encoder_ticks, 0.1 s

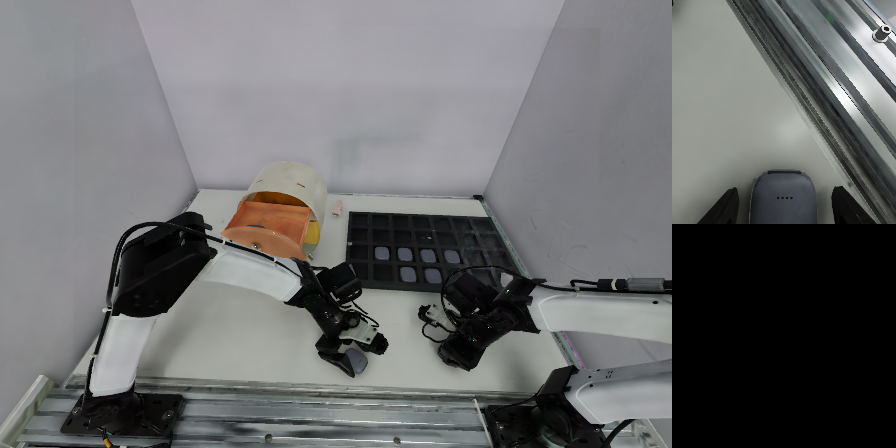R joints 42 71 27 -36 -1 -7, 143 -266 19, 12 13 -98, -76 65 -1, 45. L joints -63 122 76 -22 34 50, 119 -49 23, -36 -52 -77, -85 53 3, 64. Camera -174 2 672, 75 1 -66, 2 -100 2
2527,2857,2356,1641,2041,1965,45,1327,3440,2915,1801,2436,2616,64

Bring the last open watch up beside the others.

2525,2855,2361,1634,2041,1964,39,1328,3385,2939,1730,2432,2614,65
